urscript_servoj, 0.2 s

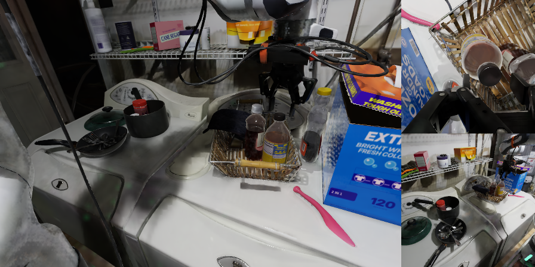R joints -29 9 0 -105 0 115 -13, 528 -294 206, 0 0 -100, 26 97 0, 51. Camera -17 -358 452, 74 44 -51, 47 -88 -7
servoj([-0.5070, 0.1485, -0.0049, -1.8317, 0.0086, 1.9990, -0.2351])
rq_move(101)

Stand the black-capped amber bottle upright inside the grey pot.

servoj([-0.5066, 0.1474, -0.0045, -1.8602, 0.0090, 2.0292, -0.2353])
rq_move(100)
